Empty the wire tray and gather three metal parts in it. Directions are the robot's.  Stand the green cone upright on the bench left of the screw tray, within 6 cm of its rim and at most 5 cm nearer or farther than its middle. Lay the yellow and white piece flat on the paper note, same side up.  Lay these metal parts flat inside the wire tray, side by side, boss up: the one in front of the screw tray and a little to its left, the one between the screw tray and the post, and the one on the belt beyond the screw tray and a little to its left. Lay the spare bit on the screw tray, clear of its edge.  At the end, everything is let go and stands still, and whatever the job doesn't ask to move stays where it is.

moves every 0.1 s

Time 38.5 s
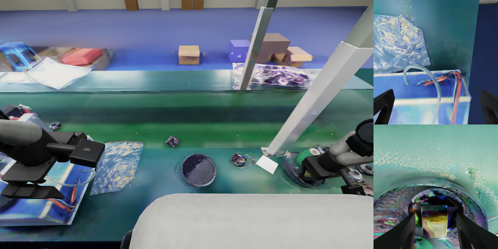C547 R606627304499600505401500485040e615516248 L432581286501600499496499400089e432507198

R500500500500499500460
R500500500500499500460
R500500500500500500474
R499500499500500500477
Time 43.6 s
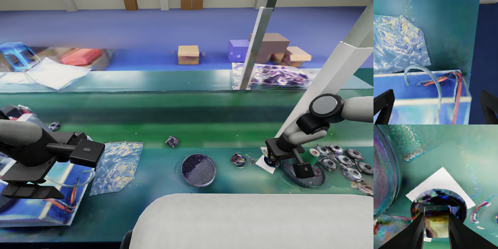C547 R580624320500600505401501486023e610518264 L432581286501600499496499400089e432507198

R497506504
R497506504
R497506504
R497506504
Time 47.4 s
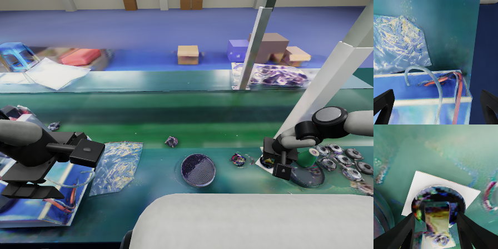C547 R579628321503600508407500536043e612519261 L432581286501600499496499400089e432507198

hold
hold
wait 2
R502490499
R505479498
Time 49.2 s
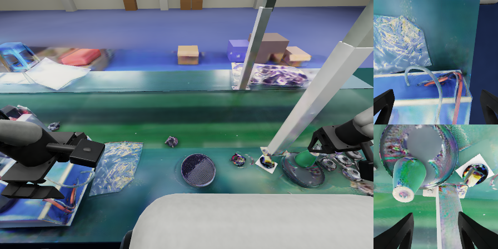C547 R600597313497597524401500490044e610505234 L432581286501600499496499400089e432507198

hold
hold
hold
hold
hold
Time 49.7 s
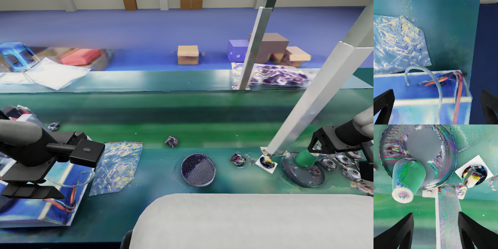C547 R600597313497597524401500489044e610505234 L432581286501600499496499400089e432507198

R503502502500500500517
R505504504500500500517
R507505506500500500510
R508505506
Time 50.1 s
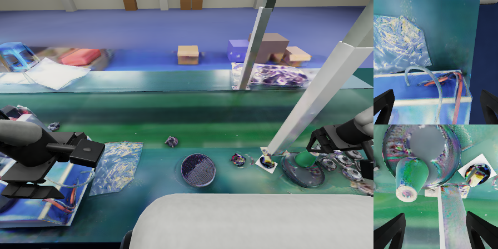C547 R602597313497597524401500490060e610505235 L432581286501600499496499400089e432507198

R507506507
R507506508
R508507508
R507506507
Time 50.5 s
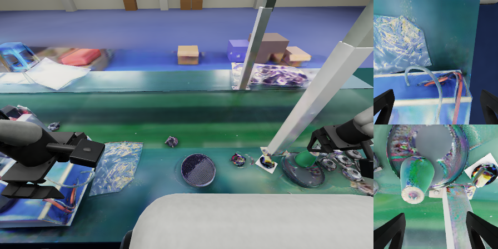C547 R605599315497597523401500490060e610506237 L432581286501600499496499400089e432507198

R507506508
R507506508
R508507507
R507506507
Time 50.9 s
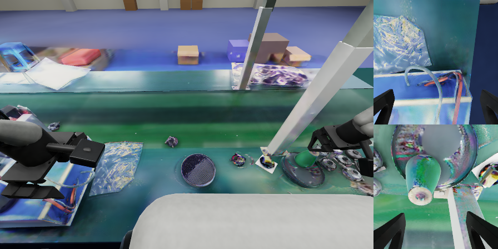C547 R607601317497597523401500490060e611506239 L432581286501600499496499400089e432507198

R507506508
R507506508
R507506508
R507506507
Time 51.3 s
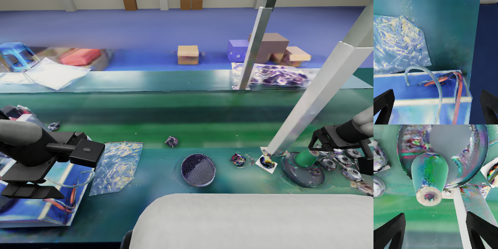C547 R610603319497597523401500490060e611507242 L432581286501600499496499400089e432507198

R505508506
R504510505
R503511505
R503510504
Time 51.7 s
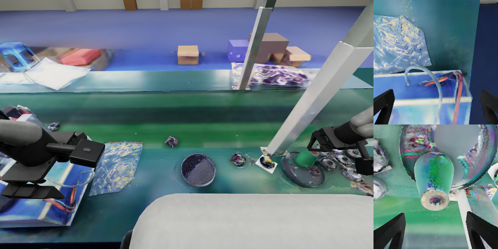C547 R612606320498597523401500490060e612509244 L432581286501600499496499400089e432507198

R502510503
R501511502
R500511501
R501510502
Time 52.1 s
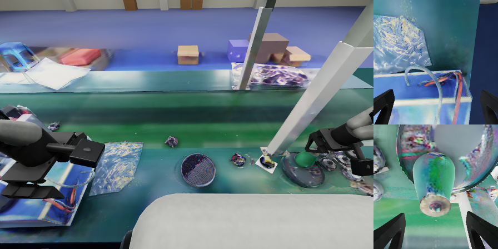C547 R611608321497597524401500489060e612509245 L432581286501600499496499400089e432507198

R502508501
R502509501
R501509501
R501509500
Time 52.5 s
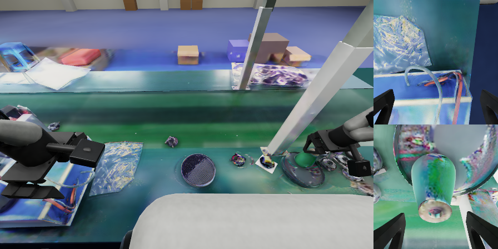C547 R611611321497597524401499489060e612510247 L432581286501600499496499400089e432507198

R502509500
R502508500
R502508500
R502508501
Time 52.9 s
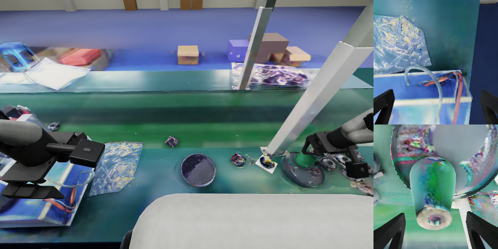C547 R611613321496597524401499489060e613511247 L432581286501600499496499400089e432507198

R502507501
R502507500
R502508501
R502509500
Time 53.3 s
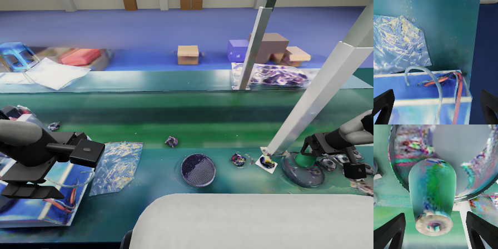C547 R611614321496597524401499489060e613512248 L432581286501600499496499400089e432507198

R503509500
R503508500
R503507501
R502505501
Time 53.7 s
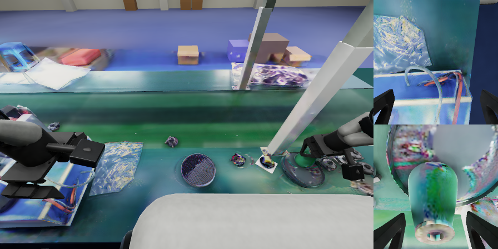C547 R611616321496597524401499489060e613512249 L432581286501600499496499400089e432507198

R503504500
R502503500
R502503500
R502503500
R502503500
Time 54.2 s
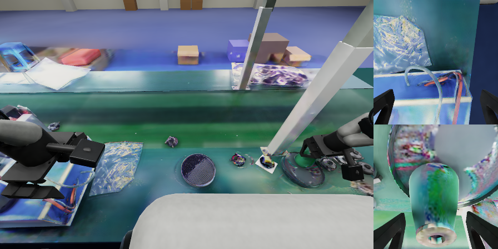C547 R611617321497597524401499489060e613512249 L432581286501600499496499400089e432507198

R501502501
hold
hold
hold
hold
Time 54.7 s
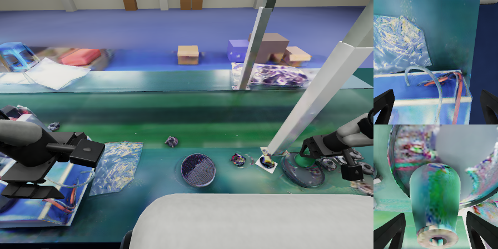C547 R612617321497597524401500489060e613513249 L432581286501600499496499400089e432507198

R500500500500500500460
R500500500500500500460
R500500499500500500460
R500500500500500500461
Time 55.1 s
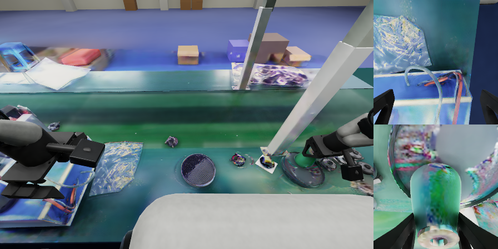C547 R612617321497597524401500489039e613513249 L432581286501600499496499400089e432507198

R500500500500500500461
R500500500500500500461
R495489498
R490479495
